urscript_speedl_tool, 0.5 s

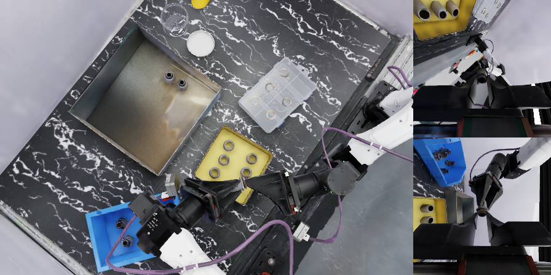R 103 802 1, -97 0 -24, 0 -100 1, 25. L 62 799 -5, 66 47 59, -19 -65 73, 27. Camera 1027, 0 99 14, 100 0 0

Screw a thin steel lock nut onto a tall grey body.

speedl(in_tool([0.007, 0.021, -0.001, 0.03, 0.00, 1.50]), a=5) # right
rq_move(255) # right
speedl(in_tool([0.001, -0.001, 0.000, 0.00, 0.00, 0.00]), a=5) # left
rq_move(255) # left
